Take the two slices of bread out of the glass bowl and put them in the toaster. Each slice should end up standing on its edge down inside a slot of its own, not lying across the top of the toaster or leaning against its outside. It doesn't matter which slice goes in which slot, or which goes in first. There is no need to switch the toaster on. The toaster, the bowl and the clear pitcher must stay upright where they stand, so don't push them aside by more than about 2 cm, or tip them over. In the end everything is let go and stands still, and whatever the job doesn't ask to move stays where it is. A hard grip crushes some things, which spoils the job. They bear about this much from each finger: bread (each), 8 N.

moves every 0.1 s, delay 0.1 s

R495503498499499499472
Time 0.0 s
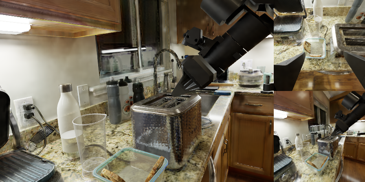C511 R526521352437566541554499584087

R491507497498499497473
R479516494497498493487
R469522490496497490509
R459528488495497487500
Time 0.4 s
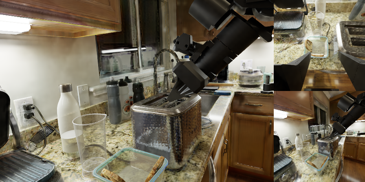C511 R520525350441572537552498586060

R455531486495497485500
R453533485497498484500
R452533485498499484500
R456533488499500485500
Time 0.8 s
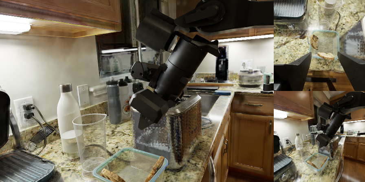C511 R502538344456585531547493588058

R461532492500501486500
R473530498501502488500
R484527503501504490500
R492519505501503494500
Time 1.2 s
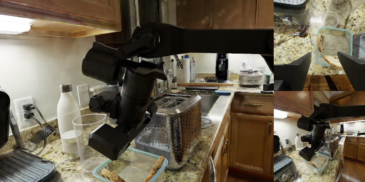C511 R488551342474591531547484587058

R496512504500502497500
R499505501
hold
hold
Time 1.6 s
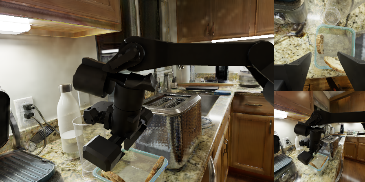C511 R487555343478592532548481586058

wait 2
R499506503
R497512504500501500500
R496521507501502500500
R495525508500503500500
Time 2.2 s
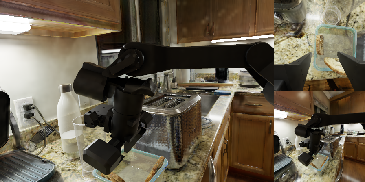C511 R486558344479592532549481585058

R495522508
R495517507
R497512504
R498507502
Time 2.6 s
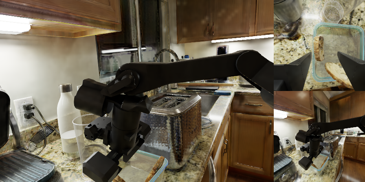C511 R485566347479592533551481584058

R499503501501499500460
R500501501501500500460
R500501500500500500466
R500499500500500500487
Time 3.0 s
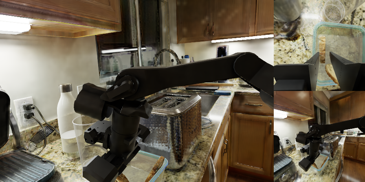C511 R484568347479592533551481584015

hold
hold
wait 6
R501495498
R501489497500501502500
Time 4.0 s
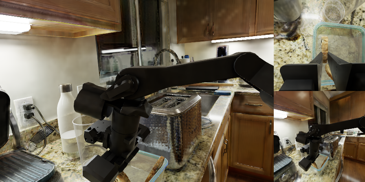C511 R484567347479592533551481584010

R503476493499502504500
R504466490498504506500
R507455494497509510500
R510451499496513513500
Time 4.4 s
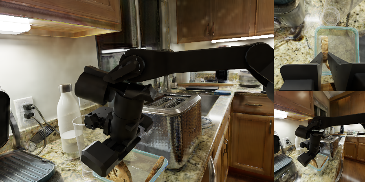C511 R486557344475591533555485582010

R512454507495517516500
R513458512494519517500
R509472510495514512500
R506482506497509508500
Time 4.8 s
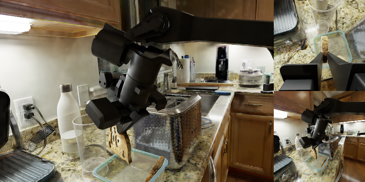C511 R490540347465587535574504567010

R502493502499503503500
R501498501
hold
hold
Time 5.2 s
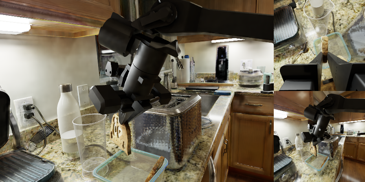C511 R491536348462586535577508563010

hold
R501497501499503502500
R502492503498505505500
R506482507496511511500
R509474511494515515500
R515470517492520518500
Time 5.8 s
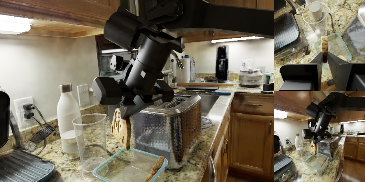C511 R492532350458583536582518554010

R518468522491522519500
R524474531491525518500
R527479536490526517500
R532490543491526513500
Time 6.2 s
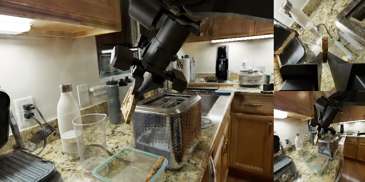C511 R500521360451576542587543523010

R534497547491526510500
R536502550491525508500
R536502550492524508500
R533503545493522507500
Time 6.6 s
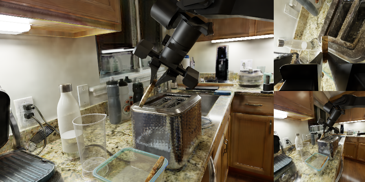C511 R513520379458576550582556485010

R530502540494520507500
R523502532495516506500
R518501526496513505500
R512501517498509503500
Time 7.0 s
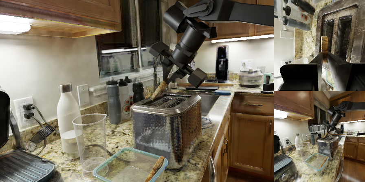C511 R523521394465576554570560460010

R508500511499506502500
R503500505
R501500502
hold
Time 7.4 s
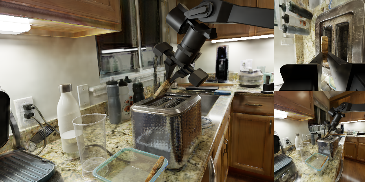C511 R526521398467576556565561455010

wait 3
R499504502499500499500
R498509503498500498500
R497518505497501496500
R496525506495502495500
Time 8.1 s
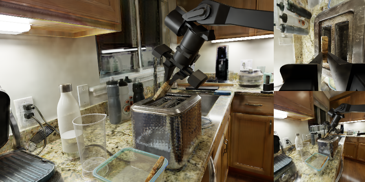C511 R525523399469578554566559454010

R494528507495502494500
R493525506496501495500
R494520505497500496500
R495517504497500497500
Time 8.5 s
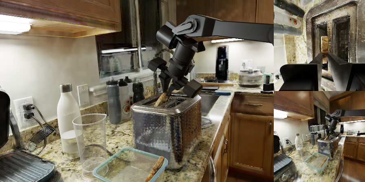C511 R523533401476583550570551449010

R496512504498500497500
R496510503
R498507502499500499500
R499506501
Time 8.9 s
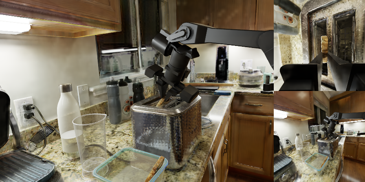C511 R521538402478585548571547448010

R500502501
R500502501
hold
hold
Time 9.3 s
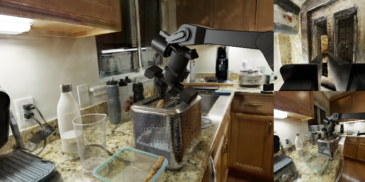C511 R521539402478585547571547448010

R500502500
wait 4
R500501500500500499511
R500501500500500499511
R500500500500500499507
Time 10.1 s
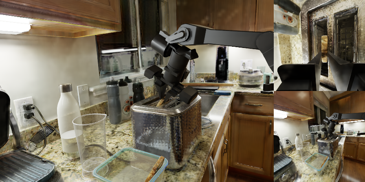C511 R521539402478585548571548448017

hold
hold
hold
R502496497500500501500
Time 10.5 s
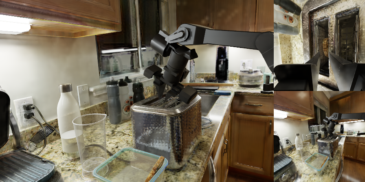C511 R521538403478585548571548448019

R504491494501500501500
R506482482502500502500
R506475472502499503500
R496479456500498502523
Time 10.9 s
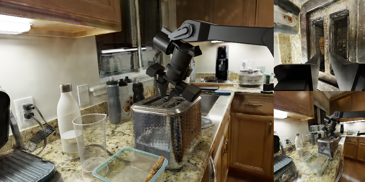C511 R523535398478585548571548448020

R487489446497498500523
R483497440496497499511
R483497440496496499500
R483498441496496498500
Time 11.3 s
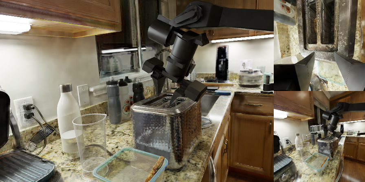C511 R518532377477587544573545449043

R483499440497495497500
R484510446497496496500
R485520451497497495500
R488534467497500494500
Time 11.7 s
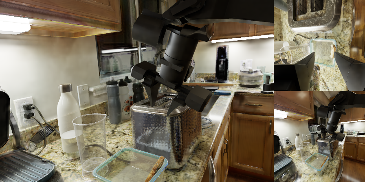C511 R512534354480590538579538451043

R491542481498502493500
R495539492499503494500
R496533495499503495500
R497520496499502497500
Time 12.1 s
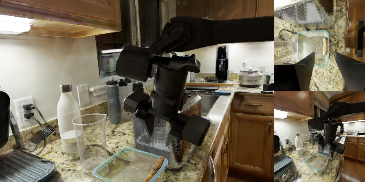C511 R509550346490593536581529448043

R498512498
R498503499
hold
R499497500
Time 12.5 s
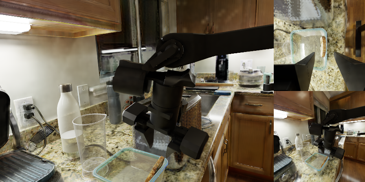C511 R509555345493593535581526447043

R499497500
R499498500
hold
hold
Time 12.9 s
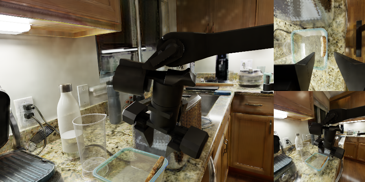C511 R509555345492593536580527447043

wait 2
R499505503
R499512505
R499520509500501500500
R498525511
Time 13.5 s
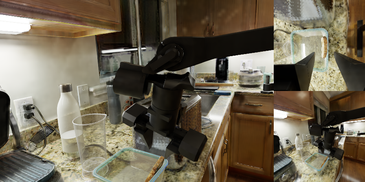C511 R509558347492593536580528446043

R497522509
R498519507
R499513504
R500509503500500499500
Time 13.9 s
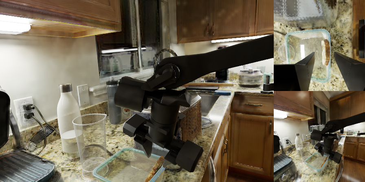C511 R508565350492593536579528446043

R500504501500500499466
R500502500500500500466
R500501500500500500480
hold
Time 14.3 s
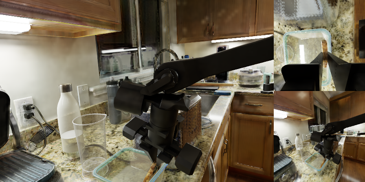C511 R508567351492593536579528446006

hold
hold
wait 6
R501495499
R503489499
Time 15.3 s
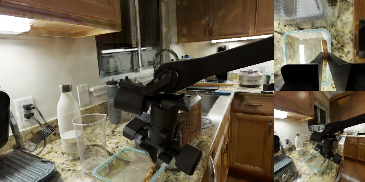C511 R508567350493593536580527446009

R505476496501498501500
R506465495502497502500
R507454496502496502500
R508449497502496502500
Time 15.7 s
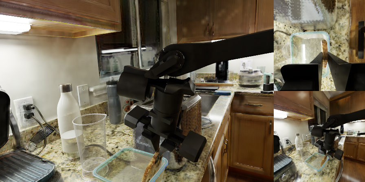C511 R509557349491592537581529448009

R507450499503497503500
R505455499503497503500
R503468500502498502500
R502479501501498501500
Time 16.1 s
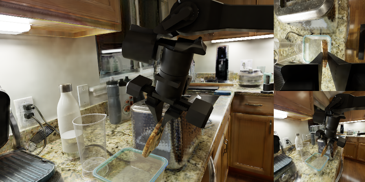C511 R512538349486591540582533453009

R501492500
R500497500
hold
hold
